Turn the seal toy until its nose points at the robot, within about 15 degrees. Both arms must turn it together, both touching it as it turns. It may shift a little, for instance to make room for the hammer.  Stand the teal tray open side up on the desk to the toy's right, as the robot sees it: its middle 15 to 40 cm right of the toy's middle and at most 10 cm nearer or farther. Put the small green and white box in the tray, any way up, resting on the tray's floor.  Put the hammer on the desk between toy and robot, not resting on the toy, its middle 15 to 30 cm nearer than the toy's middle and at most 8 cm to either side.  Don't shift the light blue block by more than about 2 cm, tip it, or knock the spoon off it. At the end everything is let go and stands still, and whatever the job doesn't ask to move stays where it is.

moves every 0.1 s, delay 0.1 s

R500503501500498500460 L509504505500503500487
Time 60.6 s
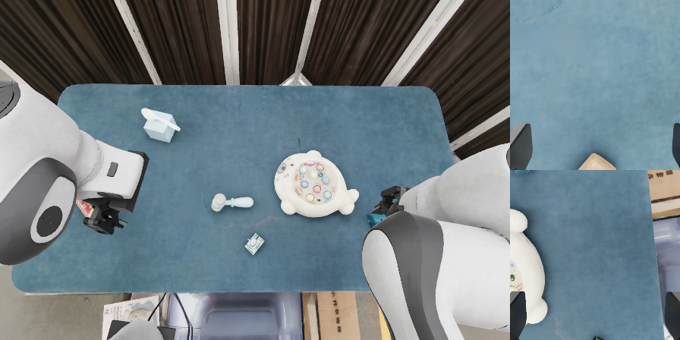C569 R562643268497600497484497401083e546555154 L438641285502600498485498401083e421555171

R500505502500496500460 L517507509500507500487
R501510504500494500460 L527511515500510500490
R502512506500492500460 L529512517501510500500
R502513506501492500460 L529511517501511500500
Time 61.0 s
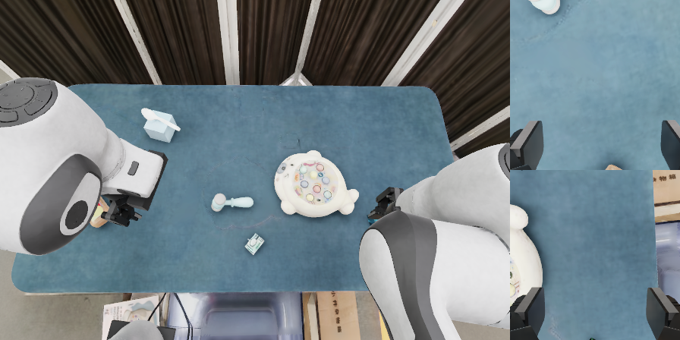C569 R562646269498600497492497400054e547554155 L447645289501600498473499404072e422552176

R501512506501492500460 L529511516501511500500
R501512505500491500460 L529511517500511500500
R502513506500491500464 L529512517500512500500
R502513507500491500473 L529512517500512500500
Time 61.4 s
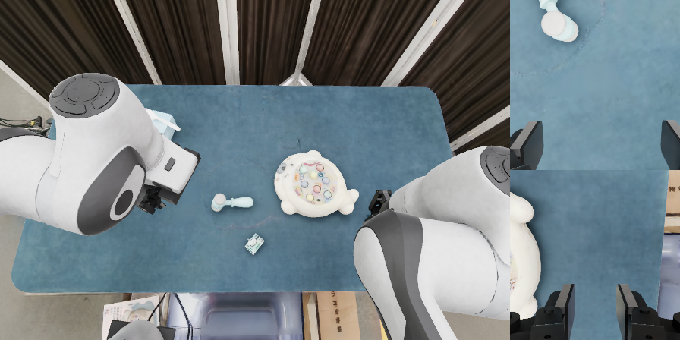C569 R563651271498600497506497400014e549553159 L460651296500600499455499411072e424549189

R502512506501491500482 L529511517501512500500
R501512505501491500491 L529511517501512500500
R502512506501491500500 L529512516500512500500
R501513505500491500500 L529512517500512500500
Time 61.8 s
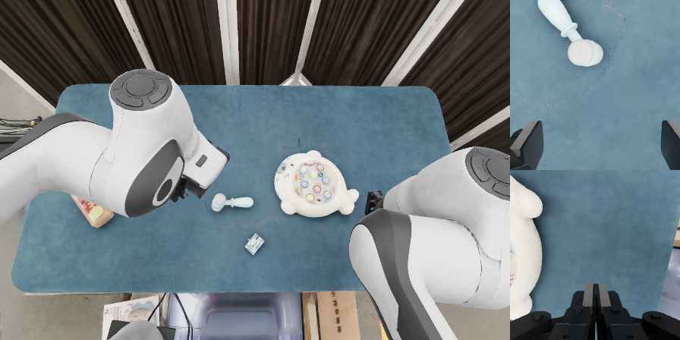C569 R563655273498600498518498402001e550551163 L471655302500600500441500419072e427548199

R501512506500492500500 L529511517501513500500
R502512506500492500499 L529511517501513500500
R502512506500491500499 L528512516501512501500
R502513506500491500499 L528512518501512501500
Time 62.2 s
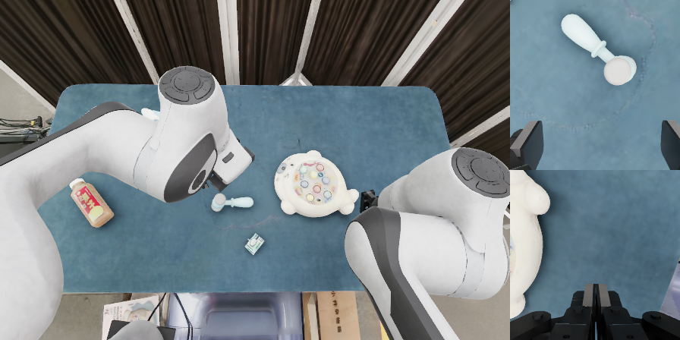C569 R564660275498600497530498405001e552550167 L482660308500600501427501431072e432548210

R501512506501491500499 L529512518501513500500
R501512505501491500499 L529512517500513500500
R501512504501491500499 L528512517500513501500
R502512505500491500499 L529512517501513501500
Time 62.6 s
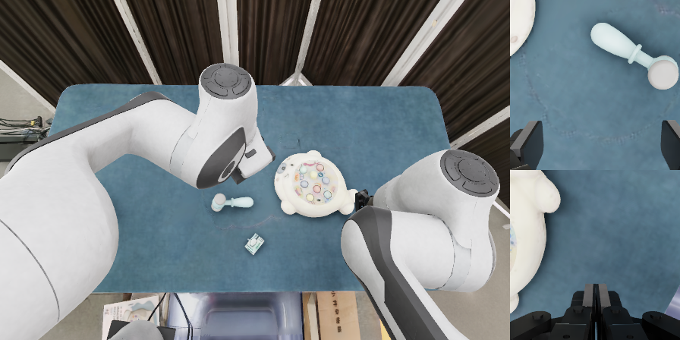C569 R564665277499600498544499410001e553549173 L496665315500600502414501449072e438551223

R502512506500491500499 L530511517501513500500
R502512506500492500499 L528512517501513500500
R501512507501492500499 L528512517501513500500
R501512506501491500499 L529512517501513500500
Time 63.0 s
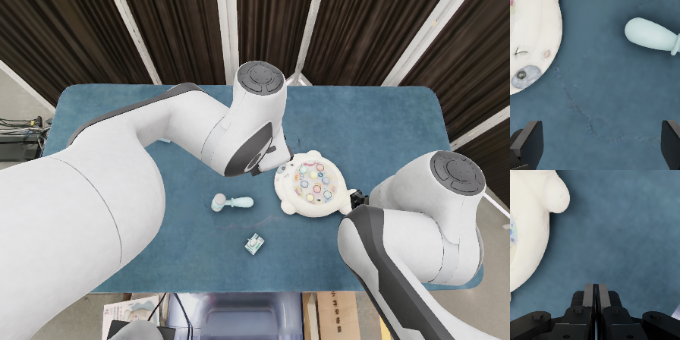C569 R564670279499600498554499416001e554548177 L506669321500600503407502464072e443554232

R501512506500491500499 L529512517500512501500
R502512505500491499499 L529511518500512501500
R502512506500491499499 L529512517500513501500
R502512506501491500499 L529512516501513500500
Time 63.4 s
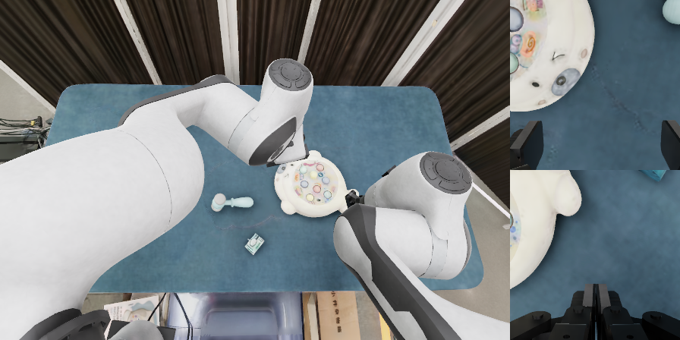C569 R565675281500600499566499425001e554548183 L519675328501600504401501485072e450561242

R502512506501492501499 L528512516501512500500
R502512506501492500499 L529512517501512500500
R500512506500491500499 L530512517500512501500
R500513506500491500499 L529512517500512501500
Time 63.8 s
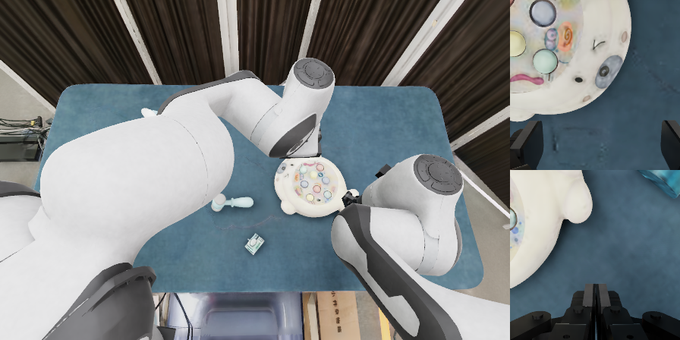C569 R565679283500600500574500433001e555548188 L529679333501600505400501500072e455568249

R502512507500491500499 L530511517501512501500
R502513506500491500499 L529511517501511500500
R500512506500492500499 L528511516500511501500
R500508504500495501499 L517507511500507500500
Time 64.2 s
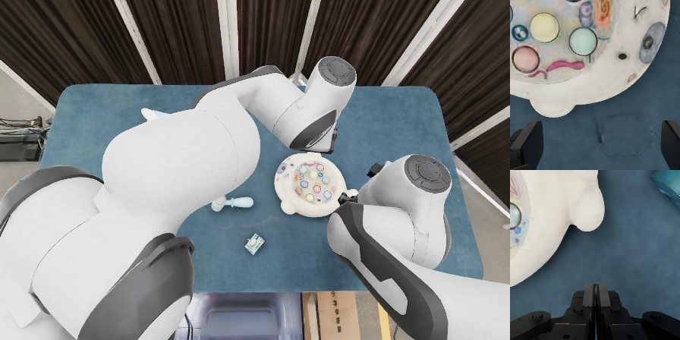C569 R566685285500600499582499443001e555548195 L542685340502600506402501518072e462578256

R501506504501496501499 L514506510500505500500
R501505504501496500499 L513505508500506500500
R500507504500496500499 L517506509500506501500
R500507502500497500499 L513507507500504501500
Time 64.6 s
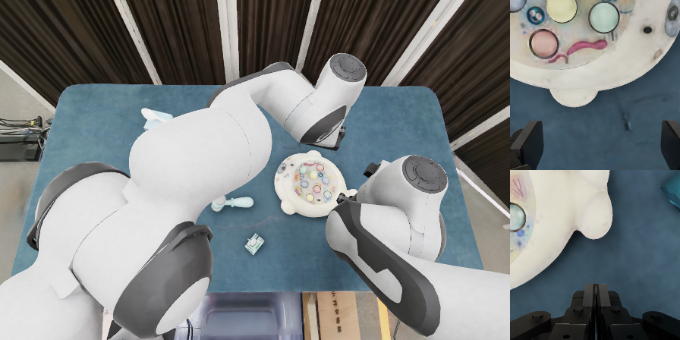C569 R566687286500600500585500447001e555548197 L547687343502600506403501525072e465583259

R501503503500498500499 L510504506500503500500
R501502502 L507502505500503500500
R500503501500498500499 L507503504500503500500
R500503502 L507503503500503500500
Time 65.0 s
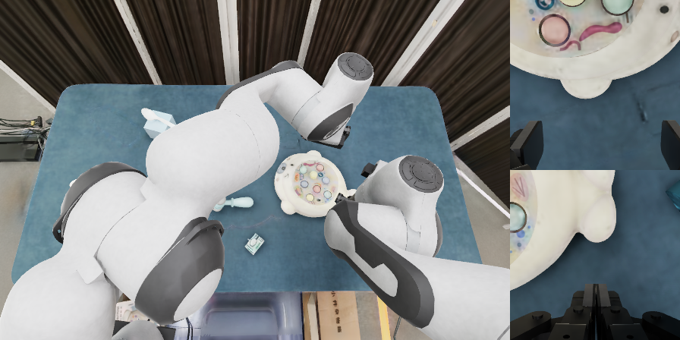C569 R566688287500600500586500450001e555548199 L550688345502600506404501529072e467588261

R500502502500498500499 L507503504500503500500
R500502501 L506503505
R500502501 L505503503500501501500
R500502501 L503501501
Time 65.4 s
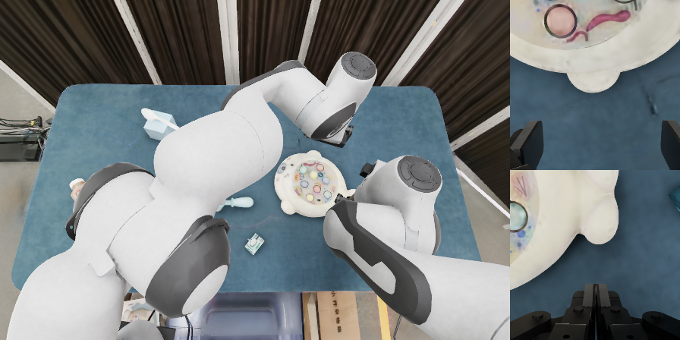C569 R566688287500600500587500451001e555549200 L553689346502600506405500532072e469591262

hold
hold
hold
hold
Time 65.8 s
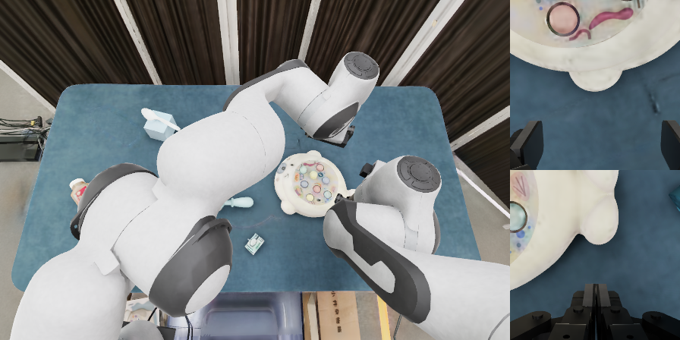C569 R566688287500600500587500451001e555549200 L553689346502600506405500532072e469592262

hold
hold
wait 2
L502509500500501500500
L503517499
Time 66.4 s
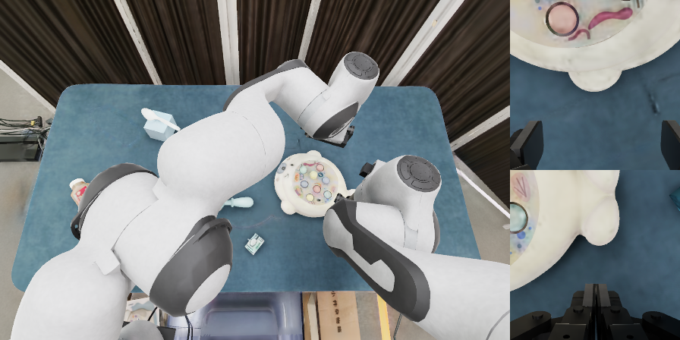C569 R566688287500600500587500451001e554549202 L553691346502600506406500533072e470593263

R501509499 L504526499500502499500
R501519498500501500499 L504528500
R501529497 L503528501
R500532498 L502528501
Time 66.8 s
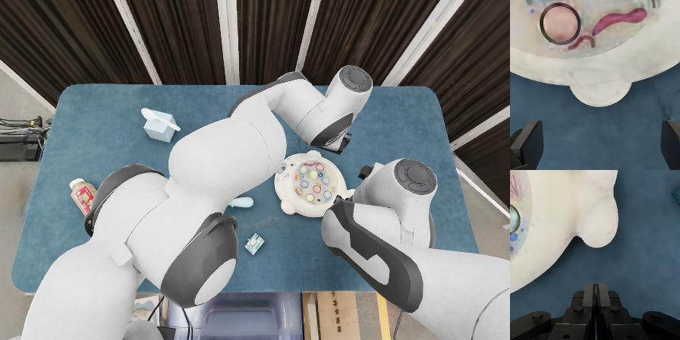C569 R567695286500600500587500450001e554550207 L554701346503600505406501534072e471597265

R500528502 L501526499
R501525505 L500523498
R501516508 L499516496
R502510509 L498510494
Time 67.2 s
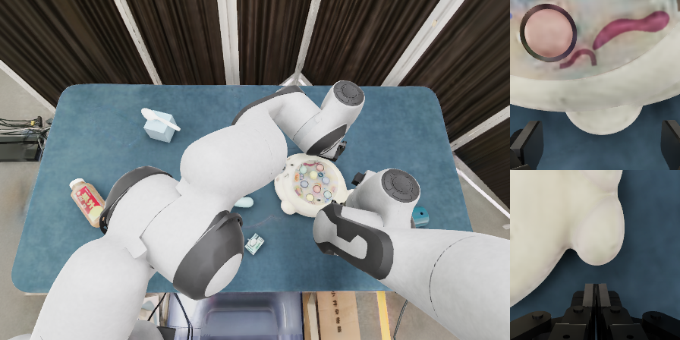C569 R567706288500600500587500450001e553553217 L554711345503600505406501534072e472602266

R502503505 L498504496501500500482
L499500498501500500482
R502500503500497501499 L495499501500496500486
R505499506500493501499 L491499502500492500495
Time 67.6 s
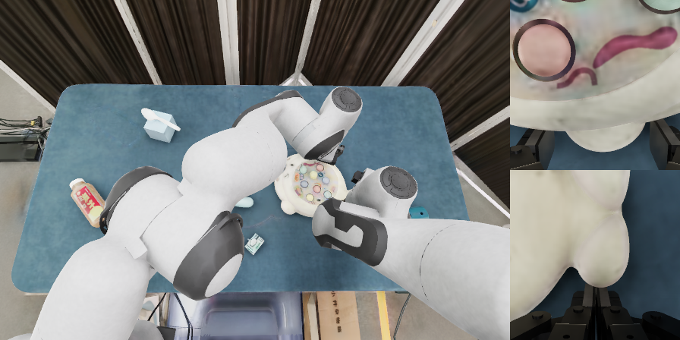C569 R568706289500600500588500452001e553555221 L554712344502600506405500532054e472601266

R511499513500488500499 L484499504499487501500
R513500517500484500499 L480499504499484500500
R513500521500482500499 L477499503498482500500
R513500522499481500499 L477499501498481500500
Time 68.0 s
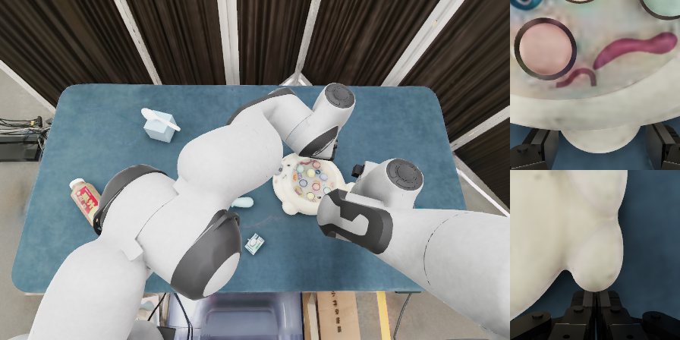C569 R573706297500600501597500476001e555557225 L545712347500600505400500507054e470598266

R511499523499481500499 L477499500498481500500
R509499524499481500499 L479500498499481500500
R507500525500482501499 L479500496499482499500
R506500525500482501499 L479500495499482499500
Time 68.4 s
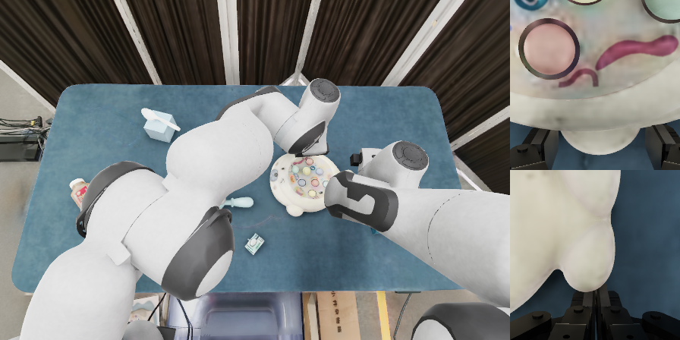C569 R577706305500600500600500500001e556559230 L537712347499600503401499483054e468595265

R504500526500481500499 L480499493498481499500
R503499526499481500499 L480499493498481499500
R501499527499482500499 L482500492499481499500
R501499527500482500499 L482500491499481499500
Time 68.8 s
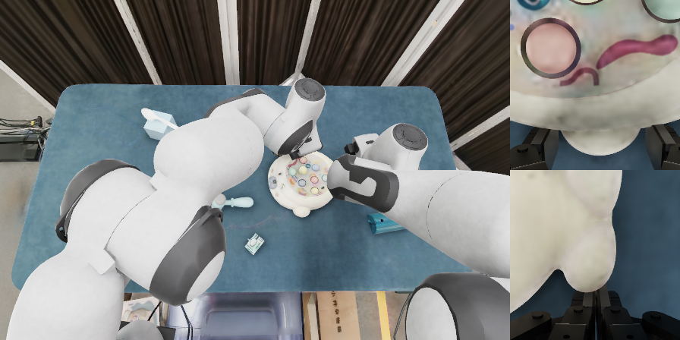C569 R578706316500600500596500528001e559563235 L529711345499600501410500456054e465590264

R499499527500481500499 L482500489499481499500
R496500526500481500499 L483499488499481499500
R494499527499482500499 L484499488499482499500
R494499527499482500499 L486500487499482499500
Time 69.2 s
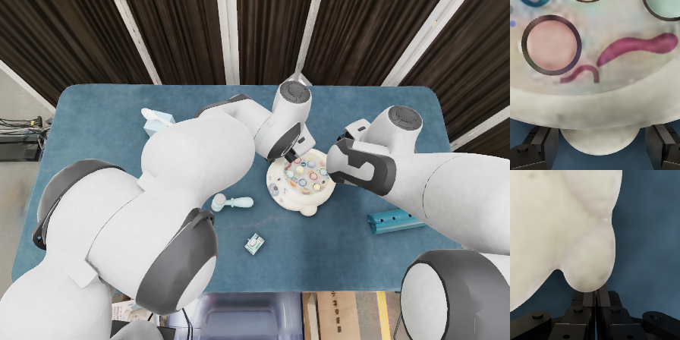C569 R577706327500600500585500553001e560567240 L522711341500600499426499433054e463584261

R492499526499481501499 L486500486499481499500
R491499527500481501499 L487500485500481498500
R489499525500482500499 L488499484500481498500
R487499525500482500499 L489499484500481498500
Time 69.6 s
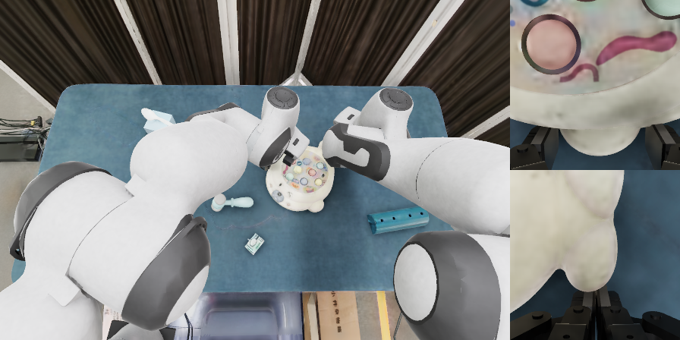C569 R573706338500600500566500575001e561572245 L517711336502600499447500415054e462580258

R484499524500482500499 L490499484499481499500
R485499523499481500499 L492499484500481499500
R484499521499481500499 L493499483500481499500
R482498521500482500499 L494500483500481498500
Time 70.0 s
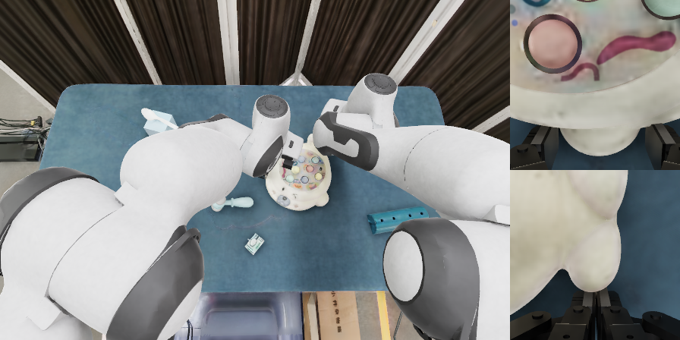C569 R566706347500600500543500590001e561577249 L513711330504600499473500404054e461575254

R481498520500482500499 L495500483500482498500
R480499518500482500499 L495500484500482498500
R483499515499486500499 L497499486500485499500
R487499511500489500499 L498499488500488499500
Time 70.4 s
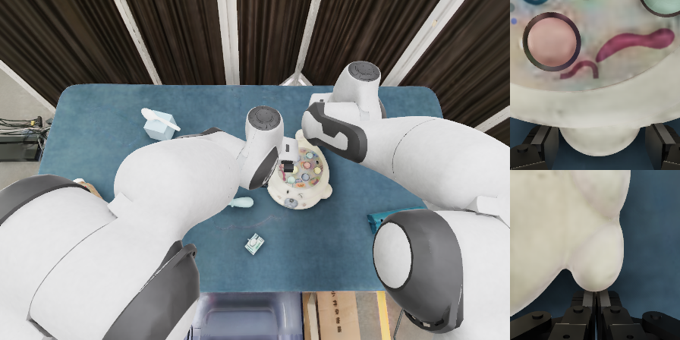C569 R558706355500600500519500598001e561581253 L511711324506600499498499400054e461572251

R492498506500492500499 L499499493500492499500
R494498504500495500499 L499499494501494499500
R498499502 L499499497501497500500
L500499498
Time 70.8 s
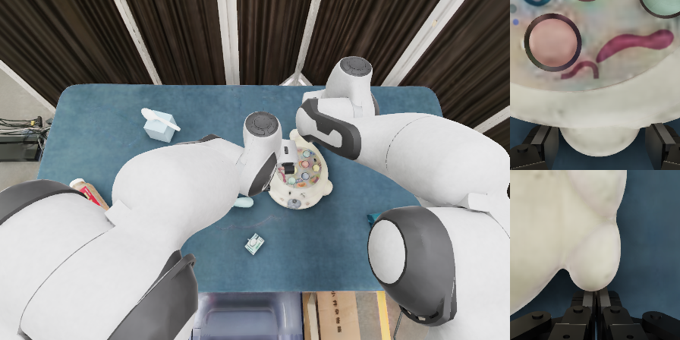C569 R556706356500600500511500599001e561583254 L511711322507600501507500400054e461570249

R507491501 L495493498500500500518
R513483501 L490487498500500500518
R511464500 L491471498499500500515
R504452498 L495460499499500500506
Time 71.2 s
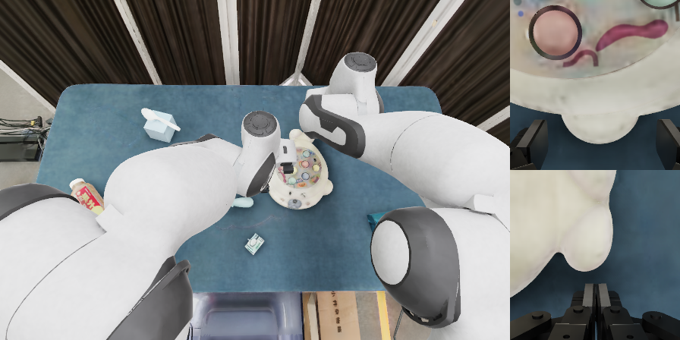C569 R559697357500600500511500599001e561580251 L509704322507600500506500400072e458567245

R497456498 L499455499
R499468497 L498457498
R502490498 L498475497
R502498499 L499488498
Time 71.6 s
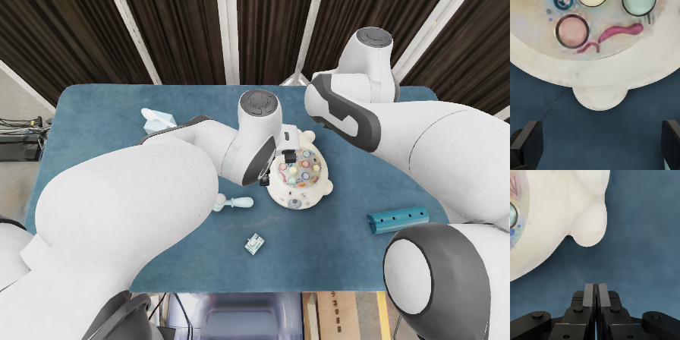C569 R559686357500600500511500599001e561575248 L509689322507600500506500400072e454561240

L498497499
L498495499
L499491499
L499493498
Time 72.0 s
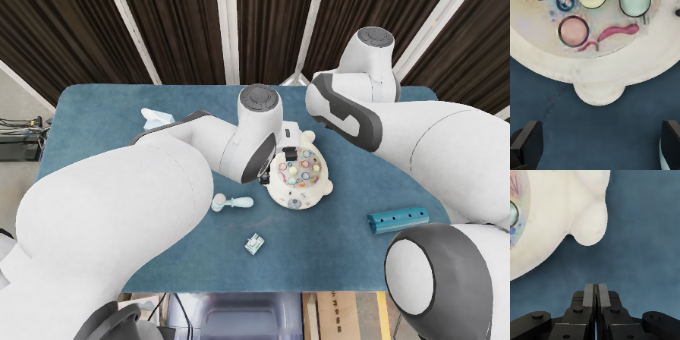C569 R559687357500600500511500599001e561575248 L509687322507600500506500400072e453560239

L499498499
hold
hold
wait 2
R507497493500502500540
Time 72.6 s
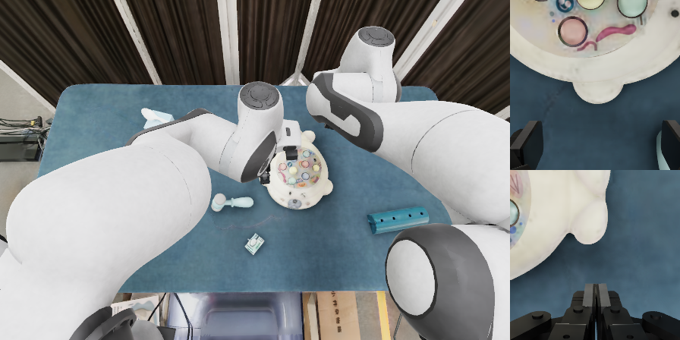C569 R559686356500600500511500599003e562573246 L509686322507600500506499400072e452560238

R515494485500503500540
R523491478500504500540
R524491476501505500534
R523492476501505501525
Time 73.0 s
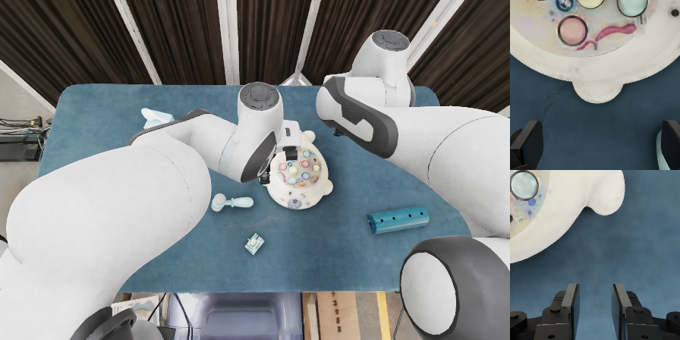C569 R567683349501600499517501599030e563569242 L509686322507600500506499400072e452560238

R523492476501505501517
R524491476500505501508
R524491477500505500500
R523492477500505500500 L509499496500499500511
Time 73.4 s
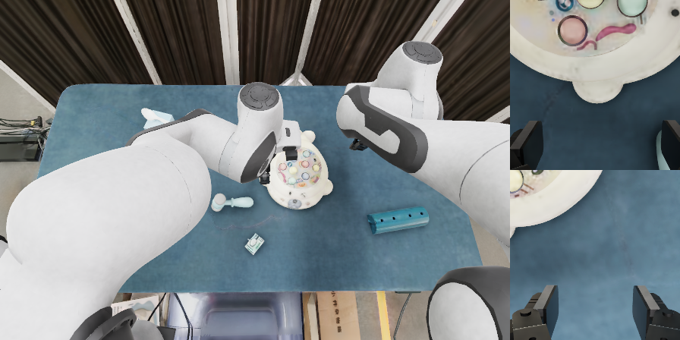C569 R577679339500600499525501597047e564563234 L509686322507600500507499400072e453560238

R524492477501505500500 L519499492500499500511
R524492476501505501500 L530499488500500501508
R524491476501505501500 L532500489
R523491477500505501500 L532501490500499501500
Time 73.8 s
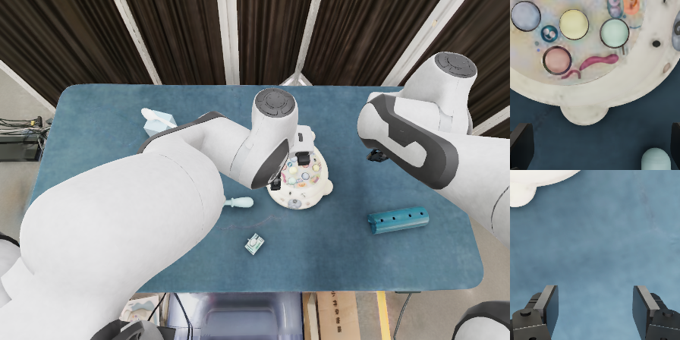C569 R588676329500600499533501595047e564559226 L519686317506600500507500400083e455560237

R524491477500505500500 L531500490
R524491477500505500500 L531499488500498501500
R524491476501505500500 L532499488
R523491476501505501500 L532500489
